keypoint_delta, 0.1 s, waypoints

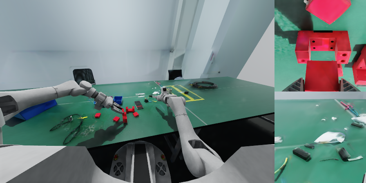R 242 453 753, 0 44 90, 100 0 0, 119. L -139 462 526, 68 71 15, -21 -1 98, 44. Base. Camera 574, 0 46 89, 100 0 0

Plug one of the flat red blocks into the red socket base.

R500500500 L503499502504505459486504545 B499500501
